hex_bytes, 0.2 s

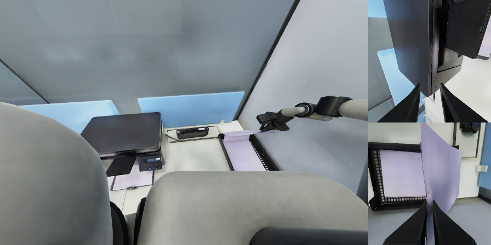R 426 428 358, -23 97 11, -10 -14 99, 9. L -377 377 159, -10 69 72, 10 73 -68, 32. Base. Camera 692, 0 72 69, 100 0 0

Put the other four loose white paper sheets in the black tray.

7D26BC8BA85F7FE804FFF800800800800800800A4B800800800
